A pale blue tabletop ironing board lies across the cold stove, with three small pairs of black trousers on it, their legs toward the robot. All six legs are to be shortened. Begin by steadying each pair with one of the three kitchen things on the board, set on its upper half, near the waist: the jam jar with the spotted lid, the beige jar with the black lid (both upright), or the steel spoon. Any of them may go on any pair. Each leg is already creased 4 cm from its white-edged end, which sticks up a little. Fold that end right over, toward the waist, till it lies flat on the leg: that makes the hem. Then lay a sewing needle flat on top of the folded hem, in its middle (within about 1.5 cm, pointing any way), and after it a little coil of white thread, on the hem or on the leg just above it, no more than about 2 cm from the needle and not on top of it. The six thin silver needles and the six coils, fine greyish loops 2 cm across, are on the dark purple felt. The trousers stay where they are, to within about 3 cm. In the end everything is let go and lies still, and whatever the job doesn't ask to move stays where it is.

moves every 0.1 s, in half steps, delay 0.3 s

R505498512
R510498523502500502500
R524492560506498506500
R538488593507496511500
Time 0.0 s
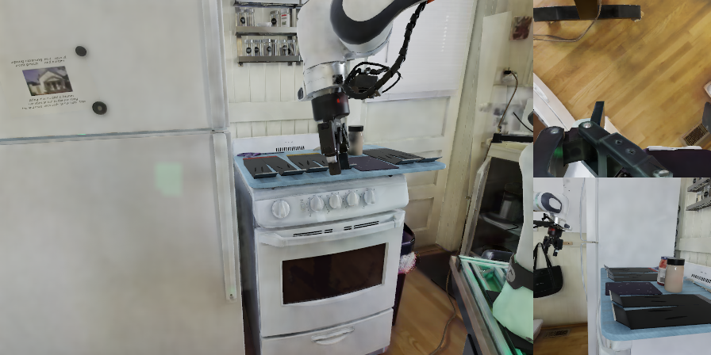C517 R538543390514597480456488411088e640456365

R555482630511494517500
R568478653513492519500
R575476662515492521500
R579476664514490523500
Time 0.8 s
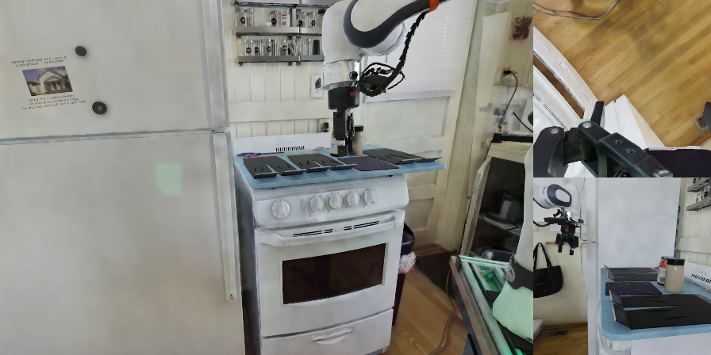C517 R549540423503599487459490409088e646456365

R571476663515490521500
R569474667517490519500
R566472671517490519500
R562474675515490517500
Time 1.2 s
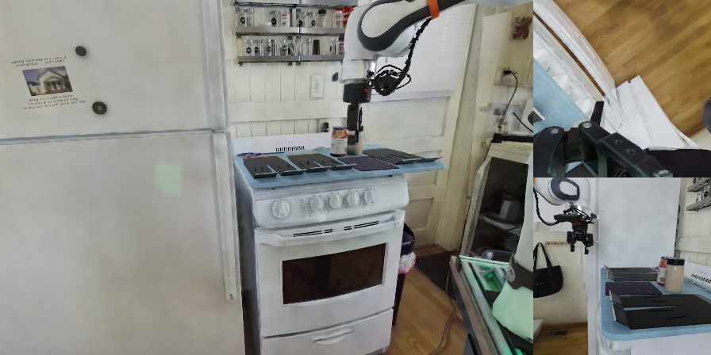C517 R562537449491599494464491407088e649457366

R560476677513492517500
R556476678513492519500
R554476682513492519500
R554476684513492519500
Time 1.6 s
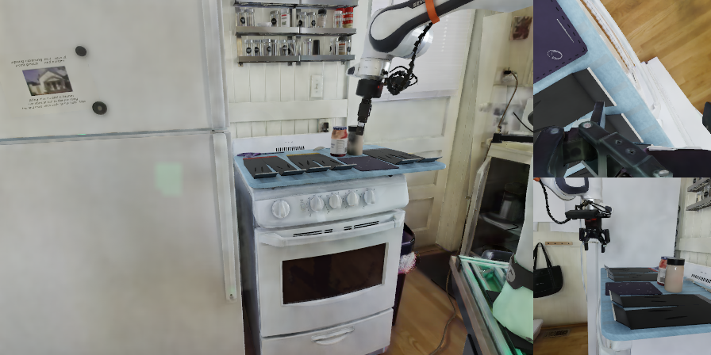C517 R572534470482598500467494406088e649457369

R555476686513492519500
R555476688513492517500
R557478690513492515500
R557478688511490515500
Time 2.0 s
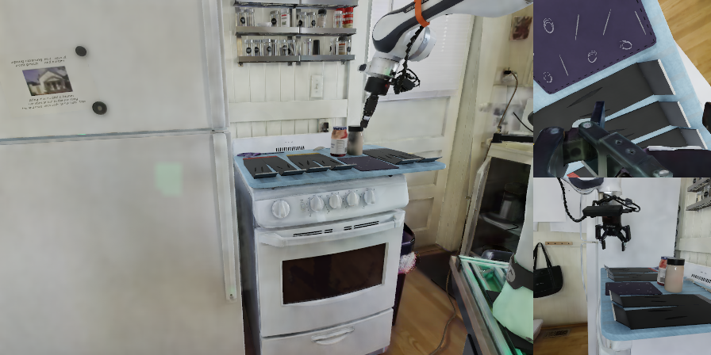C517 R582531494471595505470495405088e642457378

R556484684509490511500
R556490680507490509500
R549500668506492502500
R543508655504492500500
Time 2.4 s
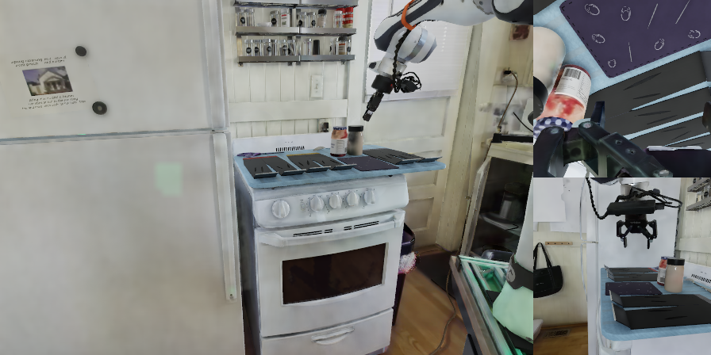C517 R593527521458590510472498404088e629462394

R528512624502492498500
R518510595500492496500
R506504561500494496500
R497496538500494498500
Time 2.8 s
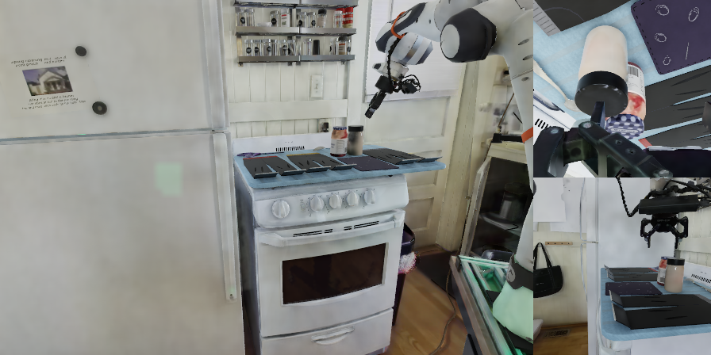C517 R600527540455589512472499404088e622470411

R493488520
R493486512
R495486508
R497488508
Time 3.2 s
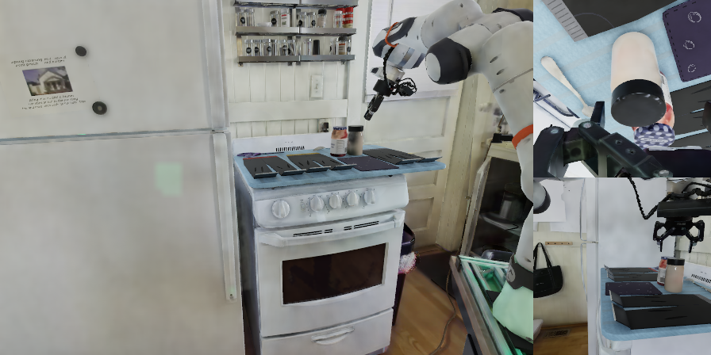C517 R602529548457590511474500403088e621478421

R498492506
R500498506
R498502504
hold
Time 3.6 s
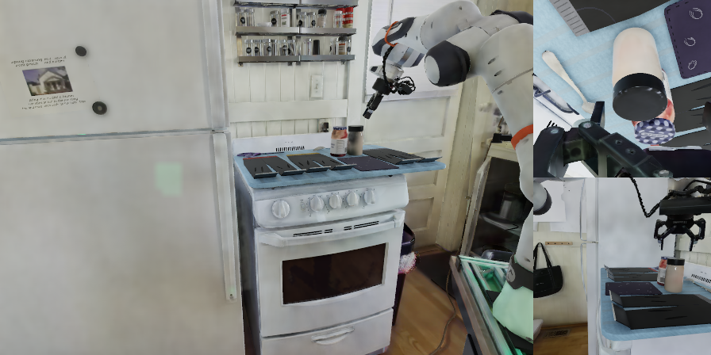C517 R602528549457589511475500403088e622480422

hold
hold
hold
hold
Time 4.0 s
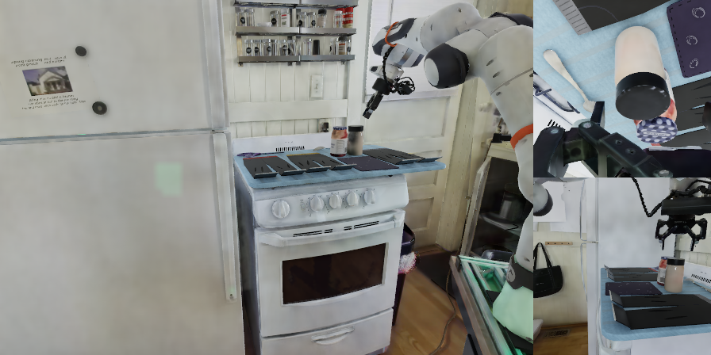C517 R602528550456589511476500403088e622480424

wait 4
R494512502
R488524505
R473552510
R461578517
R459588519
R459588517
R467572514
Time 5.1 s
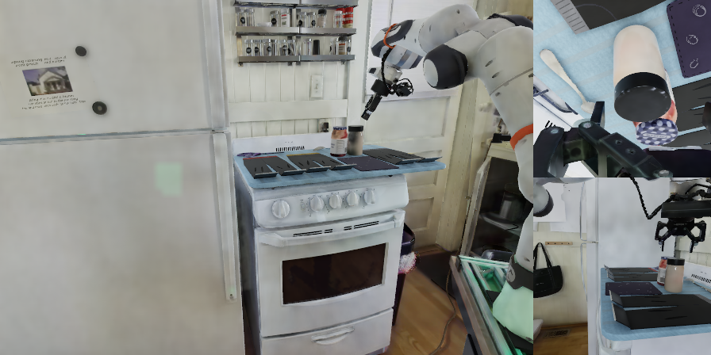C517 R600531550456589510476499403088e621481424

R475556510
R485534507
R494518506
R498510504506498500460
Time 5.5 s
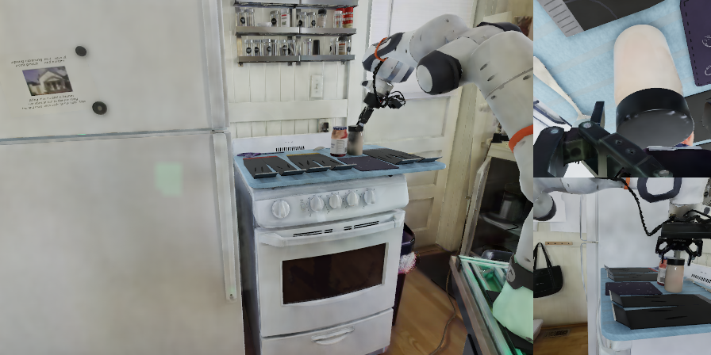C517 R594542552456589509475498403088e618484426

R500506504506498500460
R500506502506498500460
R500506502506498500460
R498504498504498500460
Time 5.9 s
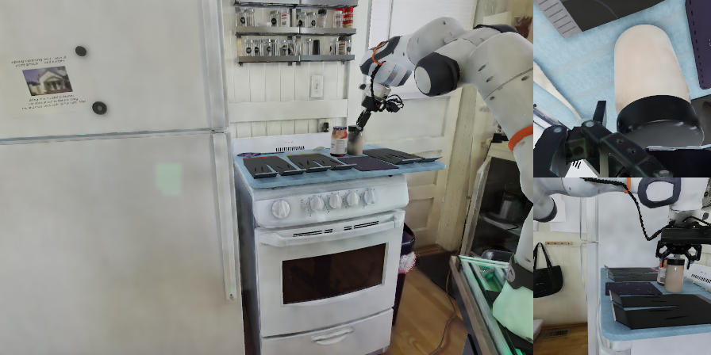C517 R593545552456590509475498403080e618485426

R498504498502498500460
R498496498502500500460
R498486498502500500460
R498464498
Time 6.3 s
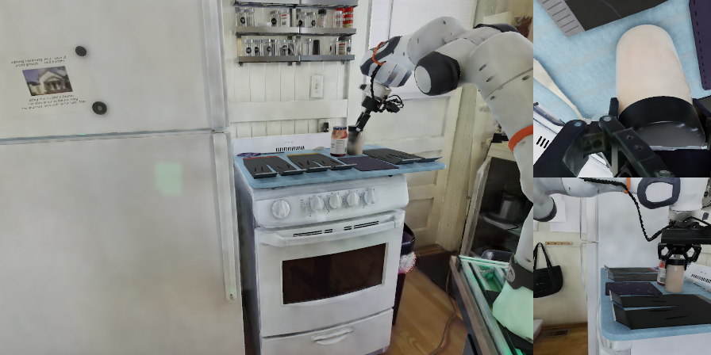C517 R593545553456589511475499403064e617484426

R498444498
R498436500
R500426500
R502432498
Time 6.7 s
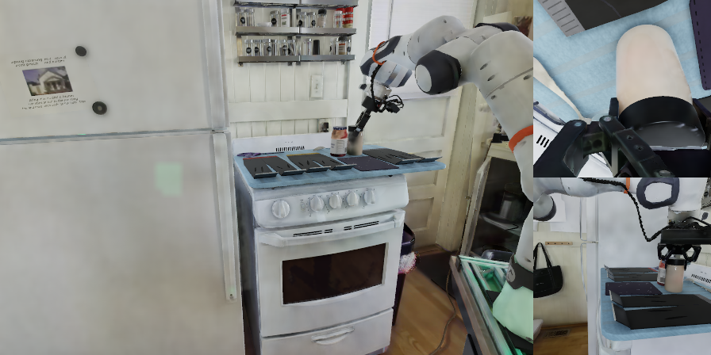C517 R593545553456589511475500403064e617484425

R504442494
R509452493
R509458493
R508460495
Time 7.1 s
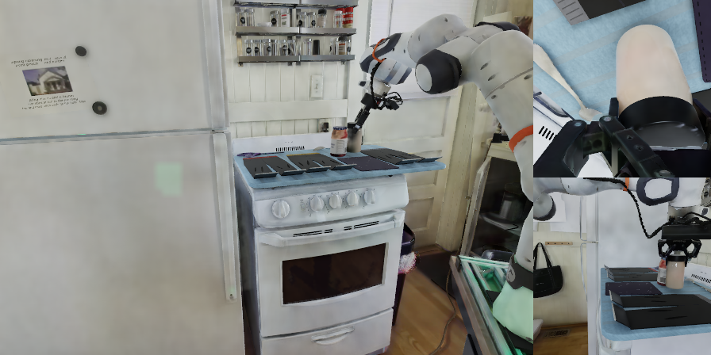C517 R592541554456589512476502403064e618483425

R508460495
R508464495
R506474496
R502488498
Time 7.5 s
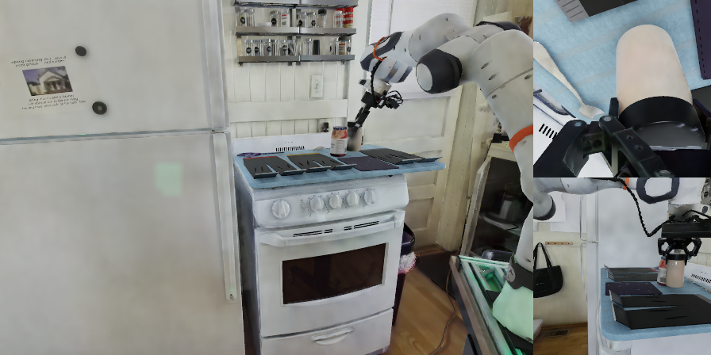C517 R592540553455589512476501403064e618483425

hold
R498508500
R498508502
R498508502
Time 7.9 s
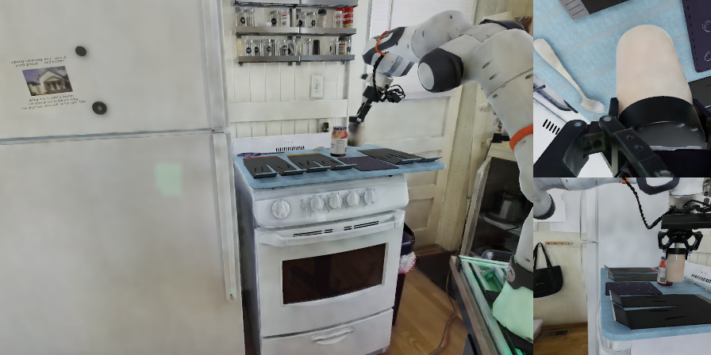C517 R593535553456589512475500403064e619483425

R498508502
R498508502
R498506502
R498504502
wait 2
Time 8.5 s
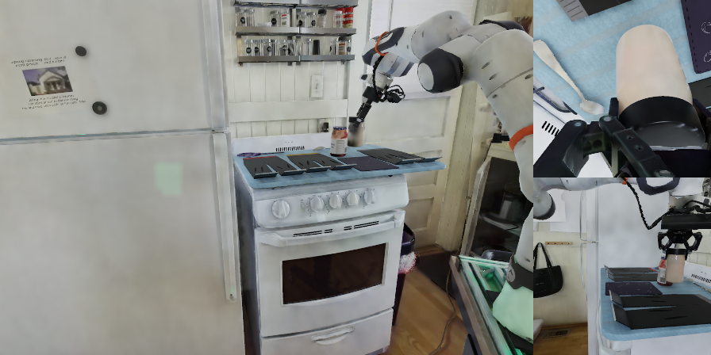C517 R593535552456589511475500403064e619483425

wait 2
R510498505500504500490
R519498509500510500490
R549496517500526500490
R579496523500538500490
R616496530500556500490
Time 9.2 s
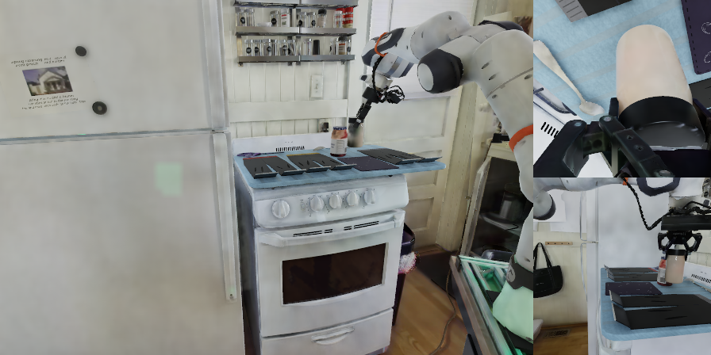C517 R593536553456589511475500403064e619483425

R644494532500568500490
R645496526500570502490
R635500521500568504490
R596518509498550504490
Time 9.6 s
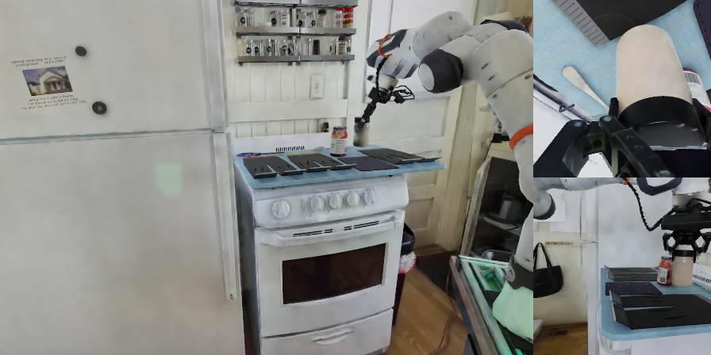C517 R604536558460590520457501410064e620483425

R562534502498536504490
R530538496498520502490
R513536493500510502490
R502528494
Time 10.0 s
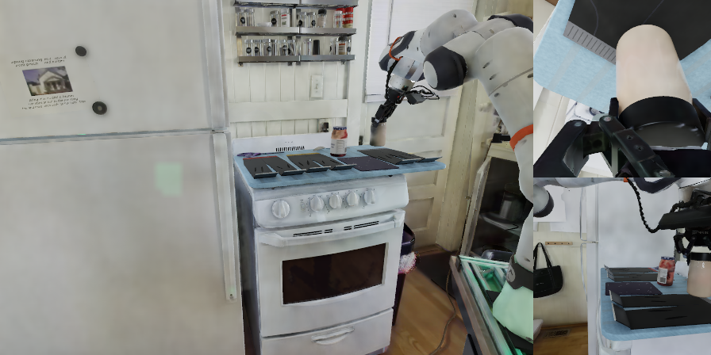C517 R623538563468589531431501427064e622481424

R496522496
R496512496
R496506496
R496506496
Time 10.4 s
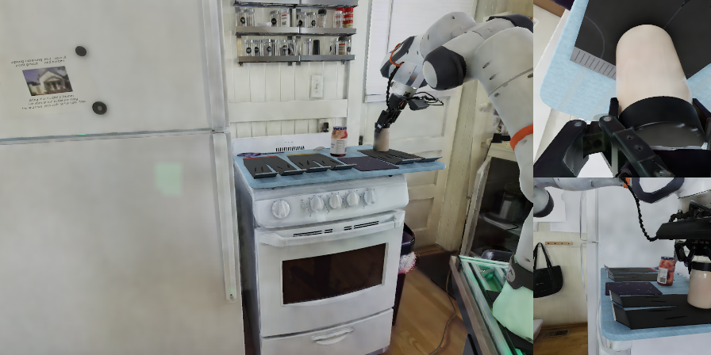C517 R626544563470590532427500431064e622481424

R496506496
R498506496
R496506496
R496506496
R496504496
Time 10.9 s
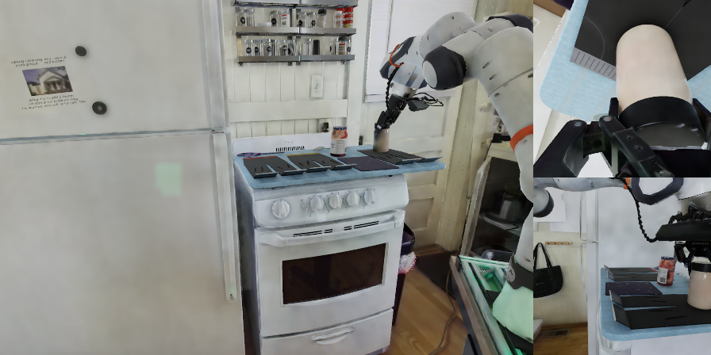C517 R626544563470590533427500432064e621481424

R496504496
R496504498
R496504498
R496504498
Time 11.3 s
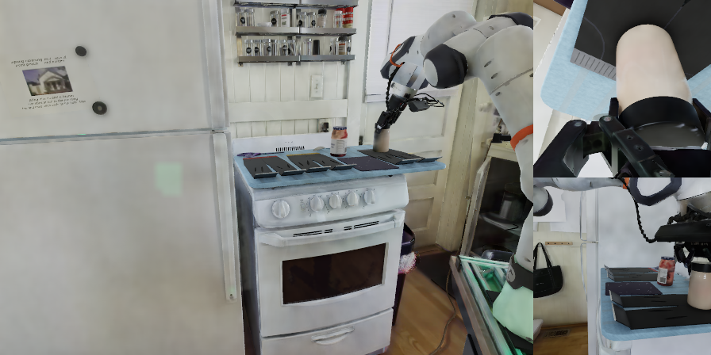C517 R626544563470589534426500433064e621480423

R496504498
R496504498498500500524
R496502498498500500524
R496502498498500500524
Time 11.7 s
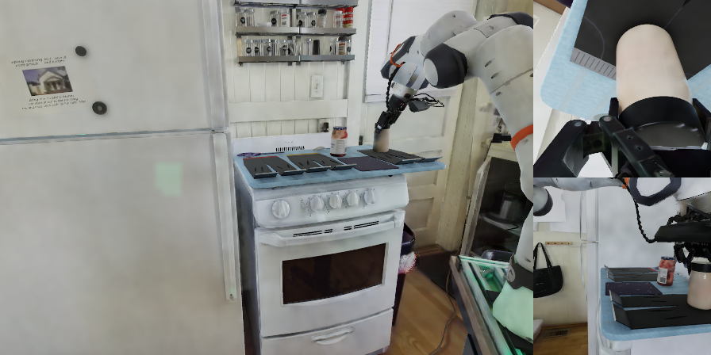C517 R626544563469589534427501432064e621480423

R500500498498500500517
R512486495500502500509
R521474491
R531442480
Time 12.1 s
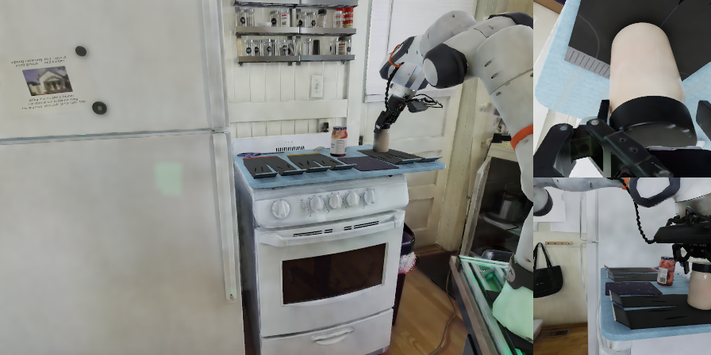C517 R624545562469589533427500432083e621480423

R540416469
R545398457
R543388451496504498500
R511412453498514498500
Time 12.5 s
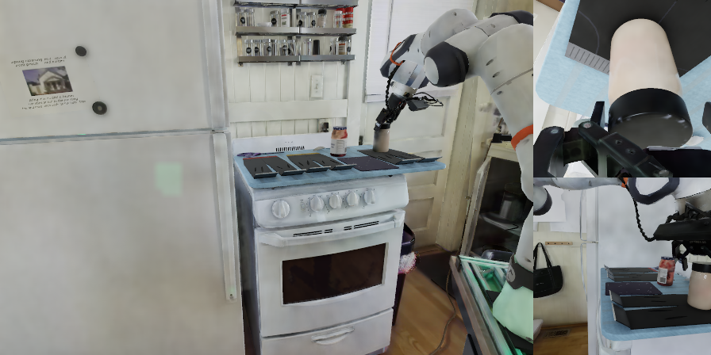C517 R625541562468588534427500432088e622479421

R481438457500524498500
R427476459502538500500
R388502462506550502500
R360516460510558503500
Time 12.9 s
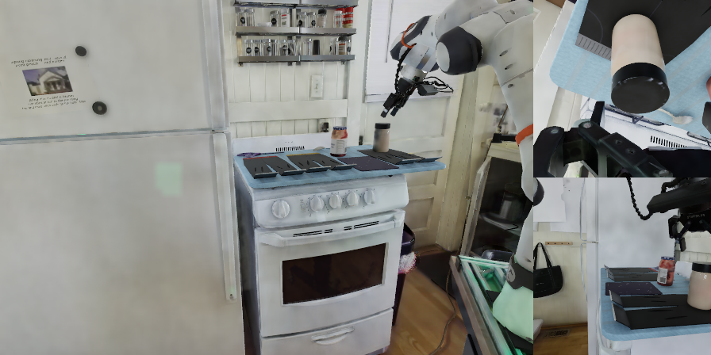C517 R628525556467587536425499434088e624472414

R349522456512562505500
R355520450512556505500
R365516447512550505500
R387510448510536505500
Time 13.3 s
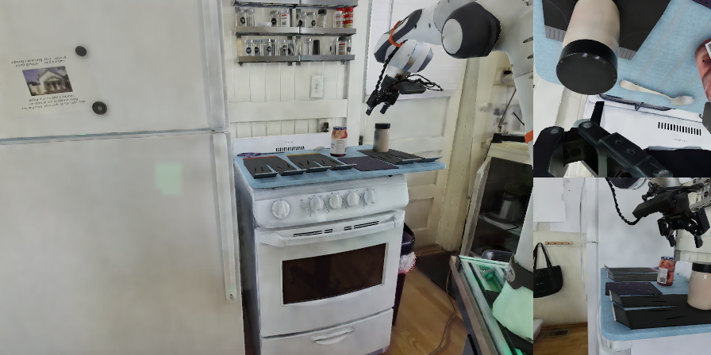C517 R610525553475586545413500451088e620467404

R405506451508526503500
R438500462506516502500
R466494474504510500500
R493488487504506500500
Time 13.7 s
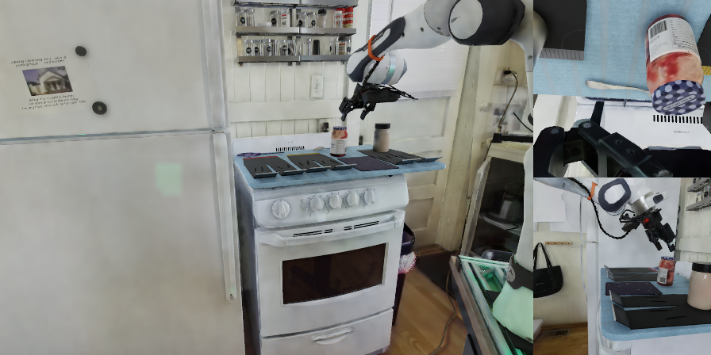C517 R583530544485583554404500473088e615464394

R510482499504504500500
R518480503
R518480505504504498500
R516482505504504498500
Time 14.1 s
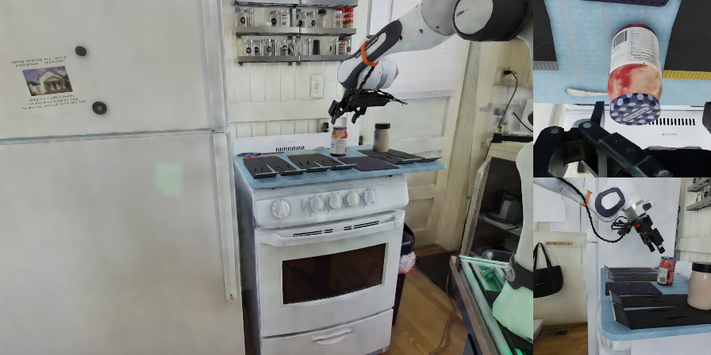C517 R576531540486583554403499475088e614463392

R514482507504504498500
R510486505
R506490502
R502494502
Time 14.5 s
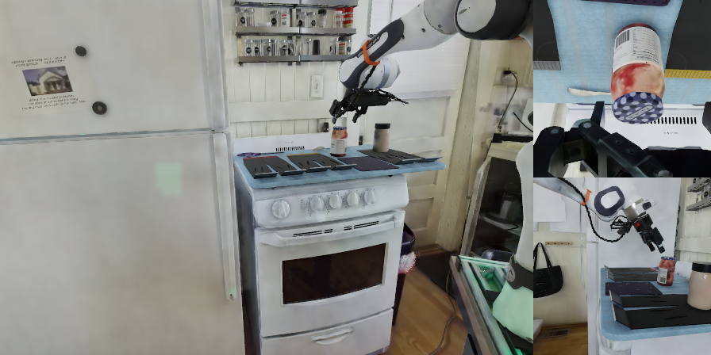C517 R578530541486583555403499476088e615463391

hold
hold
hold
hold
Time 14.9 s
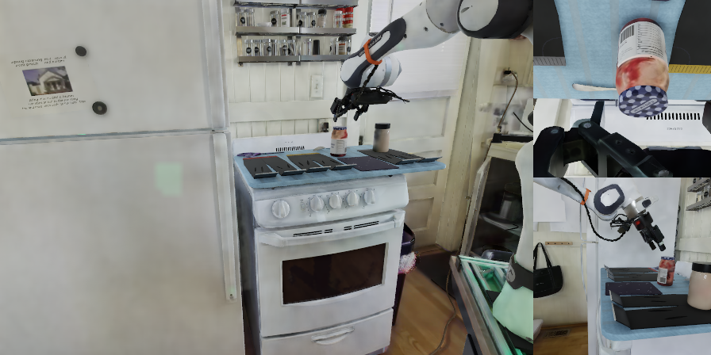C517 R579529541487582556403500477088e615463391

R499514510
R499526520
R493552538
R490574555
R490582565
R489582571
R488568565
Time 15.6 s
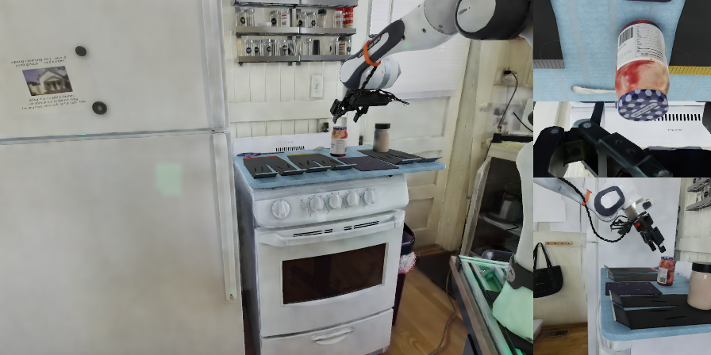C517 R578532542486582555403498478088e614463392

R486556559
R489536545
R492522536
R494512528500496500460
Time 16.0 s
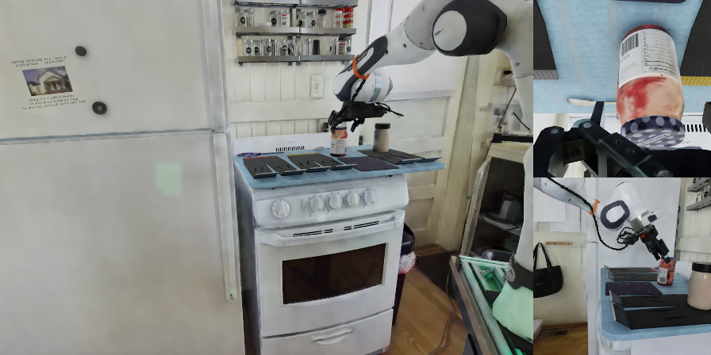C517 R578542548487582555402499478088e607468398

R495508522500496500460
R493508520500496500460
R493510518500496500460
R495510516500498500460
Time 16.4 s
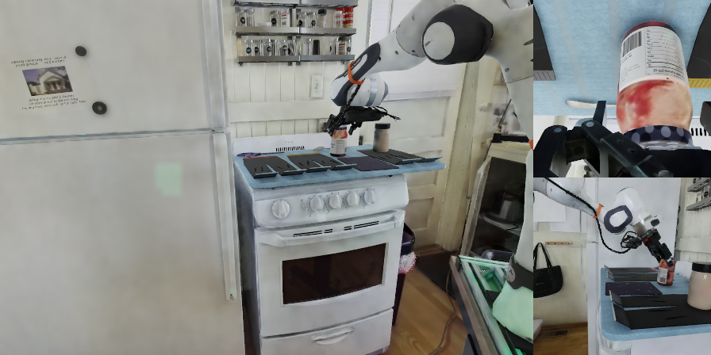C517 R577544550488582556402500479075e605471401

R497510512498498500460
R497502508498500500460
R498492504
R500472502
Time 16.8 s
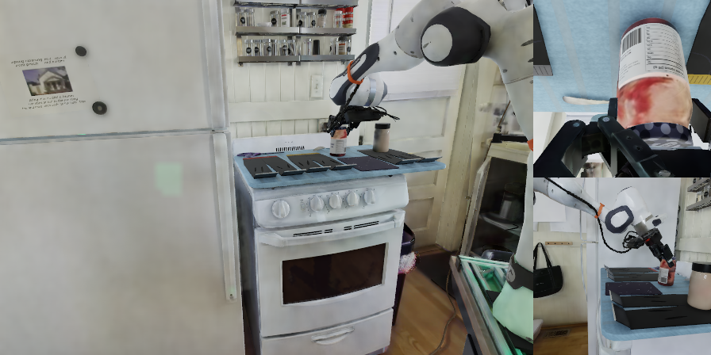C517 R577544552487582556403500477065e604471402

R500450500
R500442500
R502434500
R506438502
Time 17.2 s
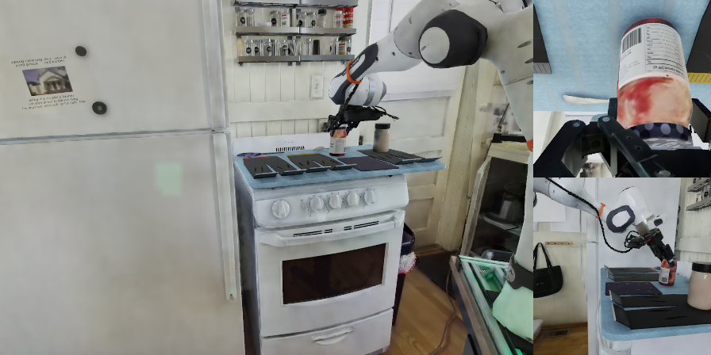C517 R576544553487582556403500477065e604472403

R508446501
R508454499
R508458497
R508458497
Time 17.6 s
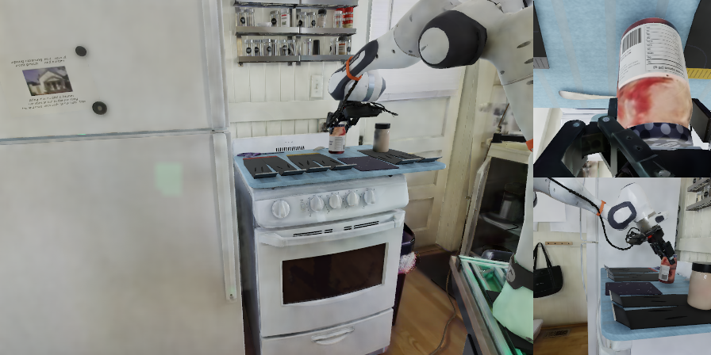C517 R575541553486583554403500476065e604472403

R508458497
R506462494
R501472492
R499484490
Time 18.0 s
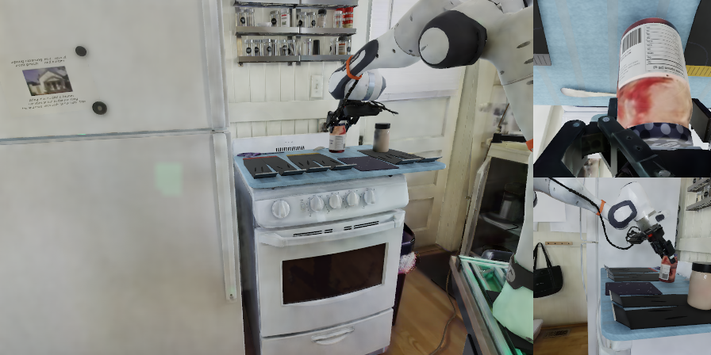C517 R576539554487582555403501477065e605471402

R499496492
R498504494
R500508496
R502510498
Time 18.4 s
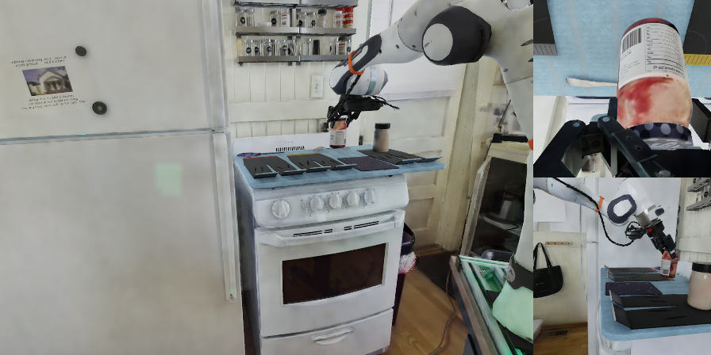C517 R576535553487582556403500477065e605470401

R502506498
hold
hold
R500496502
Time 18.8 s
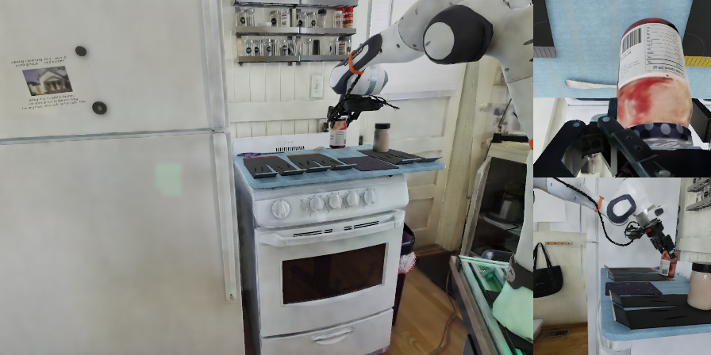C517 R576536552487582555403500477065e606470401

R498496502
R498496502
R500498502
R500498502
hold
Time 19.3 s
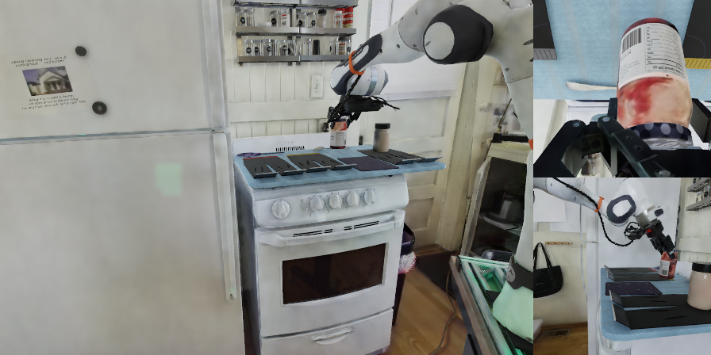C517 R576536552487582555403500477065e606470401

hold
R488502499
R476502496500498498490
R439500490500494500490
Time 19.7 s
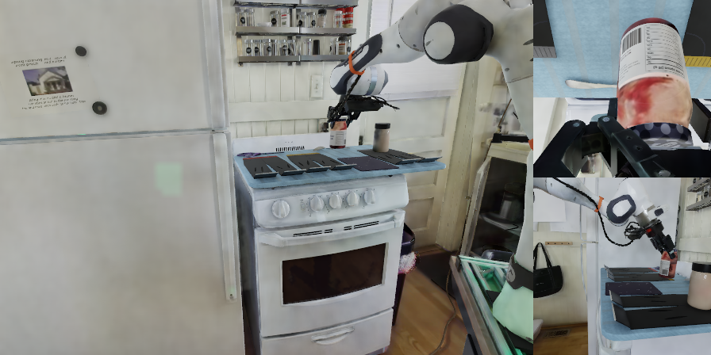C517 R576536553487582556403500477065e606470401

R407500484500492500490
R365500479500490500490
R333500477500488500490
R315500479500488500490
R309504483500488498490
